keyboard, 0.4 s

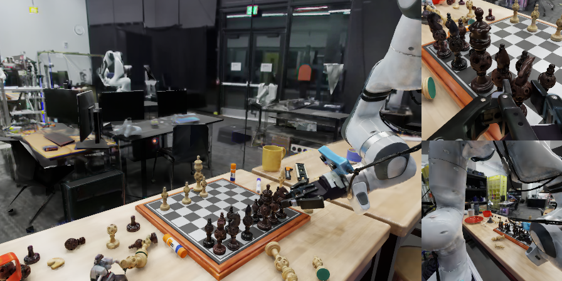R 217 335 672, -94 34 0, 0 1 100, 25. Camera 412, 1 24 97, 100 -3 0

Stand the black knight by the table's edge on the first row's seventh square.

> f1 x24
